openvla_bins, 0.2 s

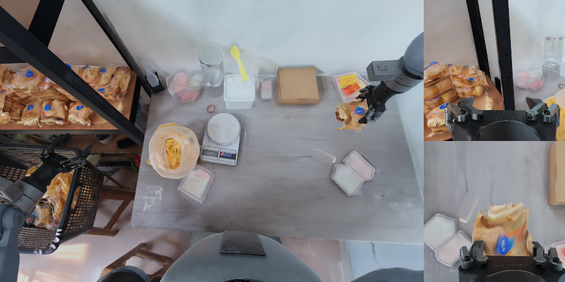R 497 -91 735, 5 36 93, 6 -93 36, 69. L -435 -7 705, 33 -72 61, 93 36 -8, 91. Camera 873, -10 -33 -94

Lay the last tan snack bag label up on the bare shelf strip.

82 130 123 127 121 118 68 154 131 113 136 128 148 226
